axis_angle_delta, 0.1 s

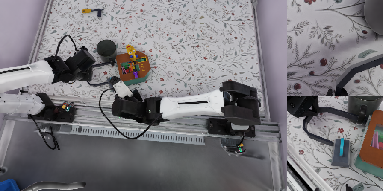R 86 92 108, 57 55 -61, 68 -74 -3, 29. L 198 270 48, 45 1 -89, -4 -100 -3, 8. Camera -154 -21 854, 31 2 -95, 8 -100 1

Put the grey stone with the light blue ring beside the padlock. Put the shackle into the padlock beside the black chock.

right rotation: -0.62 0.61 -0.50 0.1; gripper: 3.0
left position: 0.3 -0.9 0.0; rotation: -0.79 -0.47 -0.41 0.6; gripper: 0.0
